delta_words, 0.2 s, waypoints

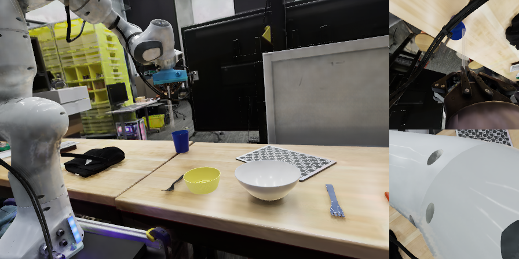R -132 99 1148, -9 82 57, -99 -2 -12, 9. Camera 371, -3 23 97, 99 13 0

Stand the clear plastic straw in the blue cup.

R right 22 down 5 away 28 tipaway 2 cw 1 tipright 1 close 9
